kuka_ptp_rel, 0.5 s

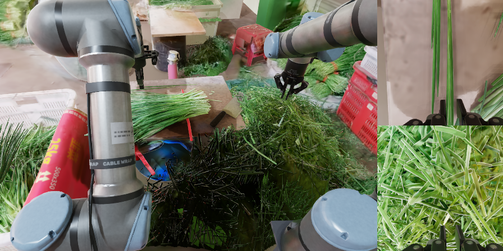R joints -86 -108 -104 -58 90 38, 570 -400 96, -1 0 -100, -57 -82 0, 15. L joints -85 -135 -72 -63 90 87, 757 243 26, 0 0 -100, -99 -14 0, 17. Camera -188 23 658, 72 -1 -69, -1 -100 0

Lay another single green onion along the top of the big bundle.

R: GRIP(14.7)
L: PTP_REL {A1 -0.11, A2 -0.31, A3 -0.07, A4 0.38, A5 0.00, A6 -0.11}
L: GRIP(16.2)
